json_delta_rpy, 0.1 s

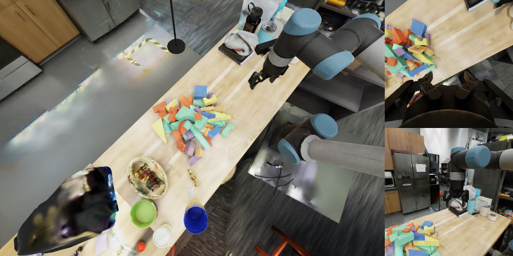R 329 -7 302, -2 1 -100, -67 -75 1, 85. Camera 407 477 917, 14 -26 -95, -88 -47 0

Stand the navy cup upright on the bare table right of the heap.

{"arm": {"position": {"x": 9.1, "y": 10.0, "z": 2.9}, "rotation": {"roll": 0.0, "pitch": 0.0, "yaw": 0.9}}}
